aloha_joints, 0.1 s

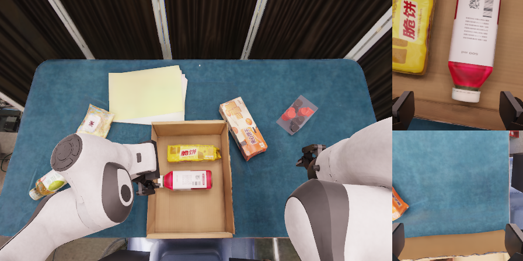R joints 0 -40 0 -153 0 112 45, 330 -253 311, -2 -1 -100, -100 0 2, 85. L joints 0 -18 -18 -163 -45 148 53, 357 118 159, 7 -32 -95, -97 -23 0, 71. Camera 248 -4 876, 33 1 -94, 7 -100 1
[0.008, -0.320, -0.310, -2.848, -0.780, 2.578, 0.925, 0.83, -0.004, -0.690, -0.005, -2.674, -0.008, 1.961, 0.784, 1.00]

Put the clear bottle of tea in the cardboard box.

[0.078, -0.362, -0.290, -2.866, -0.688, 2.547, 0.876, 0.83, -0.004, -0.690, -0.005, -2.674, -0.008, 1.961, 0.784, 1.00]
